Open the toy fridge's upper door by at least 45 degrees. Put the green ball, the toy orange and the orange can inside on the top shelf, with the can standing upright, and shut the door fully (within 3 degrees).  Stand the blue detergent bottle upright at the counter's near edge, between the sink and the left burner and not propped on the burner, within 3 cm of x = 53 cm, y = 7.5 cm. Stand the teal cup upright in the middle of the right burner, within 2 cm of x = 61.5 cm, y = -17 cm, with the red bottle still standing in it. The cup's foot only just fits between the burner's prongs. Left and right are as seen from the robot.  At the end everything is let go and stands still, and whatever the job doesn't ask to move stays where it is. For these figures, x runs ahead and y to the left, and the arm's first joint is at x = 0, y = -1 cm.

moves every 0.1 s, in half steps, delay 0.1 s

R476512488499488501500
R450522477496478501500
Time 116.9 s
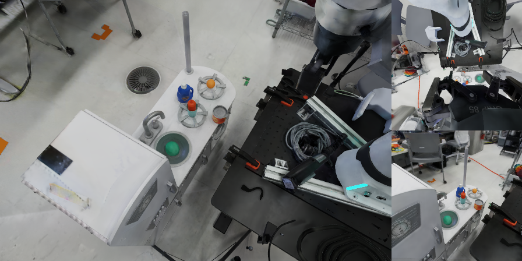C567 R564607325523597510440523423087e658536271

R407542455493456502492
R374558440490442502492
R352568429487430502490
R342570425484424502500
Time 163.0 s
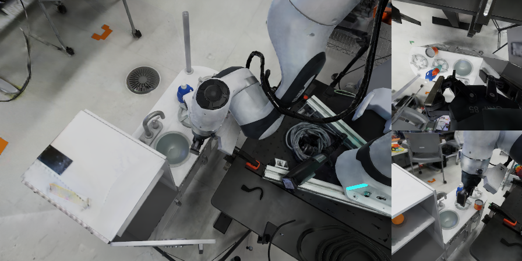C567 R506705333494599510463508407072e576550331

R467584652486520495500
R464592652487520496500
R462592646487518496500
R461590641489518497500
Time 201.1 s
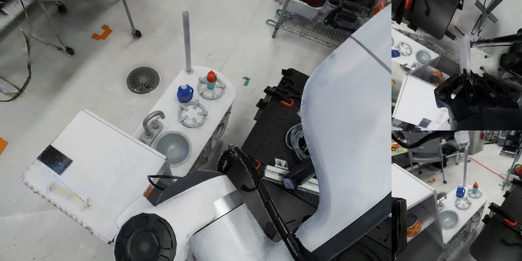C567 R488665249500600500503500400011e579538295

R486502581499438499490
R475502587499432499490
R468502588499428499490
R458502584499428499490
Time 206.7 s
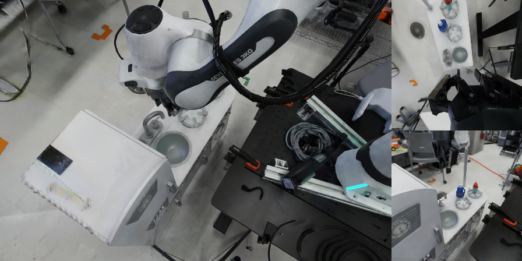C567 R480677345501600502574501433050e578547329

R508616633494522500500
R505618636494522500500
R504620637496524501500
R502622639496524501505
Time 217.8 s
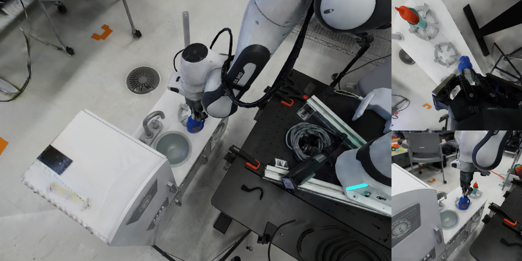C567 R503725359501600496544496410024e568569343

R515532490507504501490
R504538510507504501490
R497546517506504503490
R493552519504504501490
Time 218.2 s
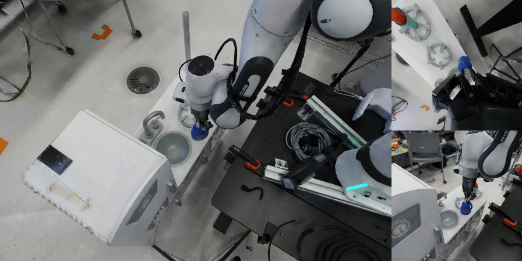C567 R507729354501600497544497410024e566569340

R488556519504504501490
R482554522506504503490
R479550522506504503490
R479538522506504503490
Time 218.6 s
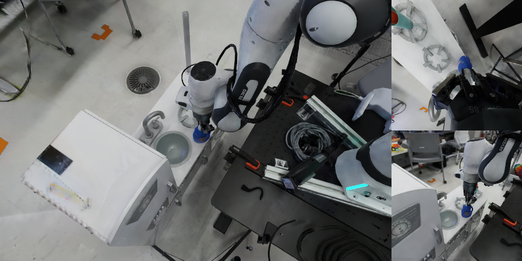C567 R508735353501600496544496410024e564573341

R479524522507504501490
R478514523507504501490
R479508522507504501490
R481508520507504501490
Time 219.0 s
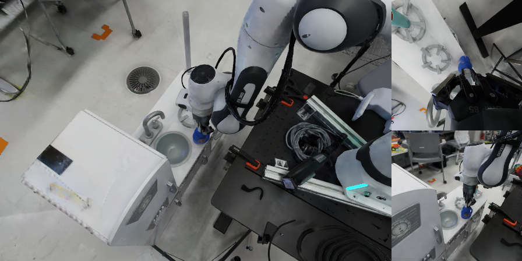C567 R508738353501600496544496410024e563576341

R483508520507504501490
R486508517506502503490
R489508512
R494506506
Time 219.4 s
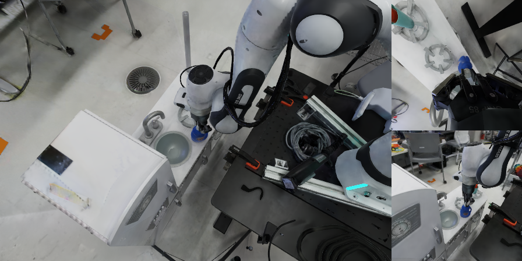C567 R506738356501600499543499410024e562577340

R500504503
R501500501
hold
hold
R503500500499500499539
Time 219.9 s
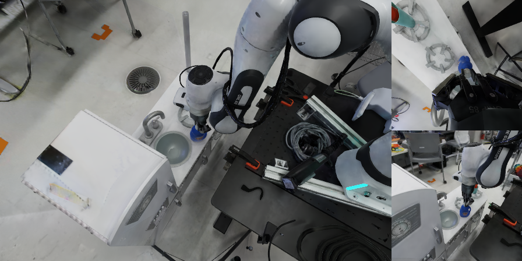C567 R505739356500600500543500410024e561577340

R503500500499500499539
R503500500499500499538
R501500499499500499529
R500498500500500500521
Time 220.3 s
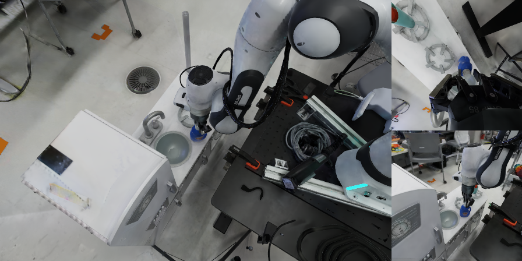C567 R506739356500600500543500409046e561578340

R500498500500500500513
R500498500500500500505
hold
hold
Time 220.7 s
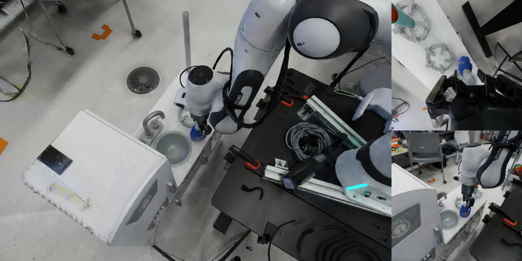C567 R506739356500600500542500409063e561577340

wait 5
R500476500
R500456500
R496420501
R497388500
R500380500
R506382500
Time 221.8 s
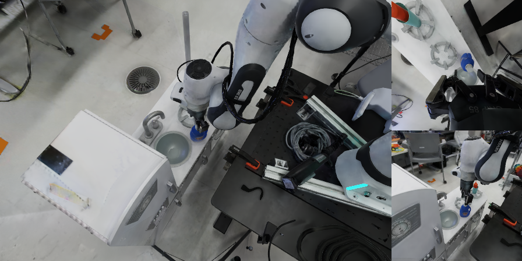C567 R502731358498600501542501409063e563573340

R511408497497498494500
R515432493497498494500
R520460486494498494500
R521478484494498494500
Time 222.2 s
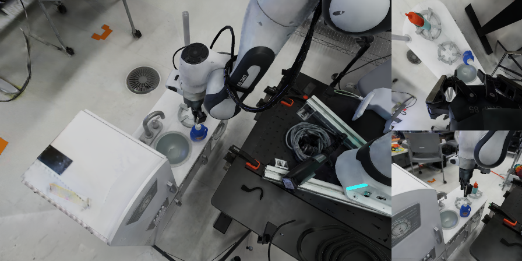C567 R500719360498600502541502409063e568564339

R519486483494498494500
R518490484496496496500
R518490484496496496500
R515490484496496496500
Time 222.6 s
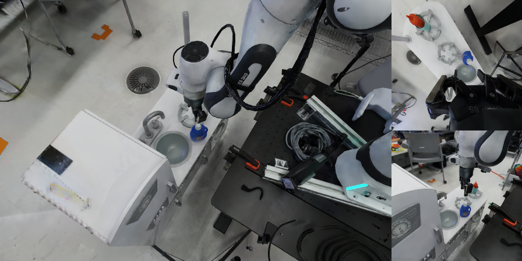C567 R501718360499600501541501409063e569563339

R514488488
R510488493
R506492497
R503496500
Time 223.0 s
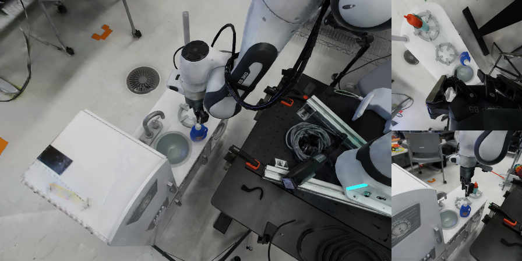C567 R502717358501600499543499409063e570561338

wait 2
R497504500
R497504500
R497504500
R497504500
R497504500
R497504500
R497504500
R497504500
R497504500
R497504500
R497504500
R497504500
R496502501
R496502501
R494500503
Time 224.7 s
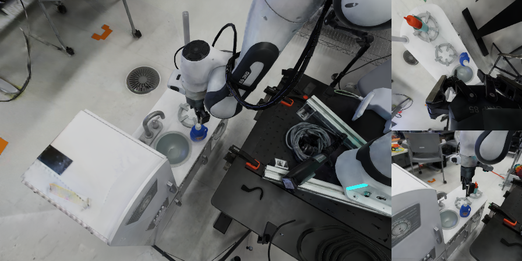C567 R503716358501600499543499410063e570561338

R494500503
R496500501
hold
hold
hold
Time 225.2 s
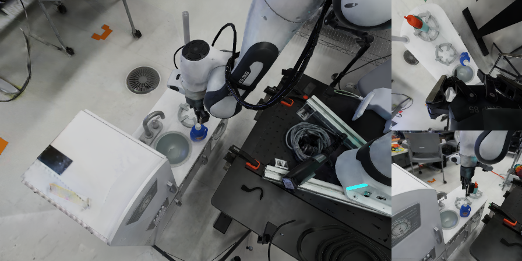C567 R503716358501600499543499410063e570561338

hold
hold
hold
hold
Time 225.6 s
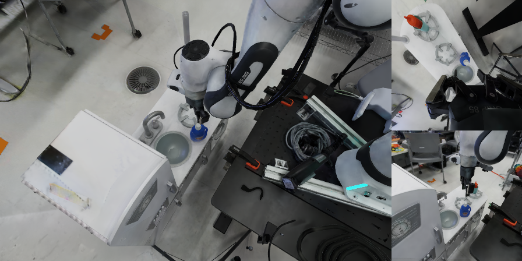C567 R503716358501600499543499410063e570561338

hold
hold
hold
hold
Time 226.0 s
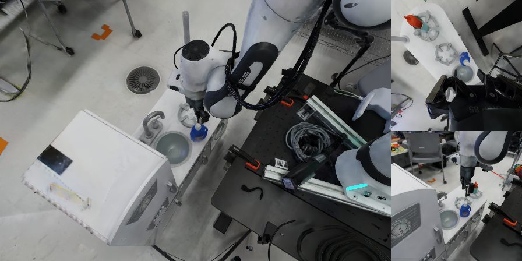C567 R503716358501600499543499410063e570561338

done
